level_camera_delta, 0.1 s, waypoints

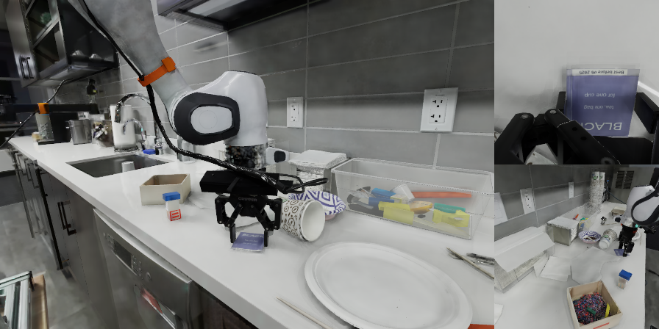R -5 289 489, 0 100 1, -97 0 26, 71. Camera 294, -1 23 97, 100 4 0

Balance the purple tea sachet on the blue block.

R499495500499500501483
